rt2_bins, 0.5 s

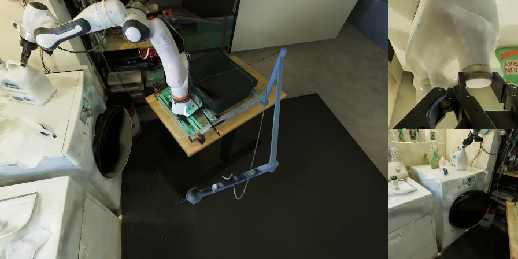R 710 -406 261, 59 -22 -78, 33 94 -1, 39. Camera 497 911 965, -33 -50 -80, -83 56 0

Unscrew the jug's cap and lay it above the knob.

0 128 127 131 129 127 171 255
